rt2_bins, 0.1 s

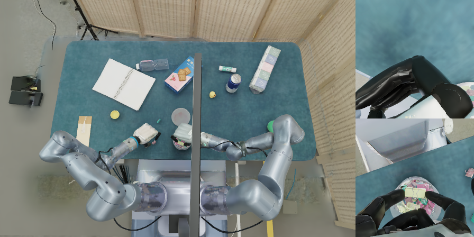R 243 11 102, -30 10 -95, 31 95 0, 30, tips -2 103 108, -21 130 132, -26 79 87, -42 75 79, -59 69 77. L 259 153 38, -22 -21 -95, 68 -73 1, 30, tips 2 91 119, 21 120 145, 30 69 105, 44 68 91, 58 62 77. Camera 23 19 1207, 29 1 -96, 3 -100 0

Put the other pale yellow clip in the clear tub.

0 127 129 127 128 128 129 255 128 128 128 128 128 128 128 128 128 128 128 128 128 128 128 128 128 128 128 128 128 166 128 128 128 128 128 128 128 128 128 128 128 128 128 128 128
